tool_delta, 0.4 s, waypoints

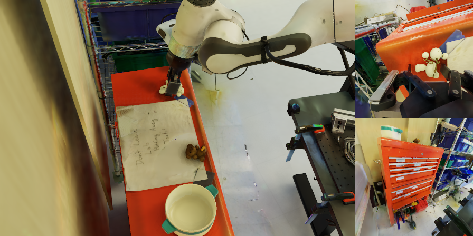R -23 957 814, -24 97 2, -7 1 -100, 70. Camera 1296, 0 81 58, 100 0 0

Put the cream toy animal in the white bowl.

R500500500500500500460
